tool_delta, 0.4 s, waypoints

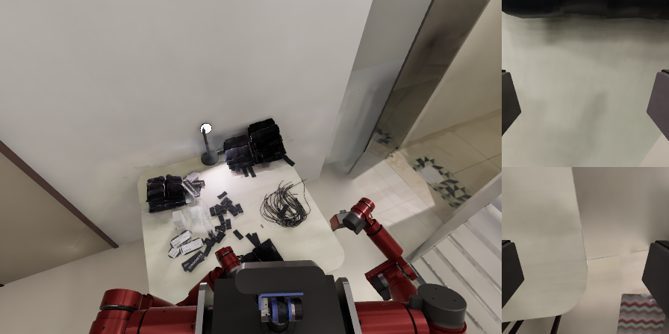R 389 1111 527, -4 98 17, 98 0 20, 77. L -115 1168 326, 0 100 0, 56 0 -83, 78. Camera 1232, -2 78 62, 100 3 0

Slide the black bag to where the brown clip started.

R500499501500500500501 L514500536500500500499
